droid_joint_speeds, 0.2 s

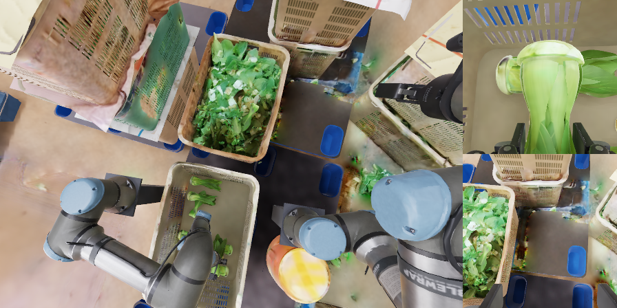R joints -74 -54 -111 -79 84 15, 369 -446 1077, 48 1 -88, -1 -100 -2, 88. L joints -194 -176 -105 22 73 -284, -321 -43 239, -34 -9 -94, 0 100 -9, 48. Camera 99 -133 1533, 17 8 -98, 16 -99 -6

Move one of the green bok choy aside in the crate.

[0.00, 0.00, 0.00, 0.00, 0.00, 0.00, 0.00, 0.05, 0.15, -0.18, 0.01, -0.01, 0.05, 0.90]
